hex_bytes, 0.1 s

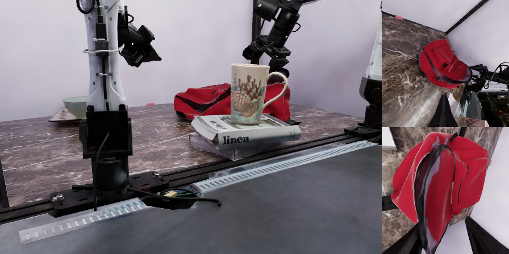R 226 91 1101, -33 86 38, -55 -50 67, 69. L -98 50 1012, 58 41 70, 66 -75 -11, 0. Camera 269, 0 25 97, 100 1 0

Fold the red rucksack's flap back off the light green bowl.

7FF8BF7DA7CF8077FC412800800800800800800FFF
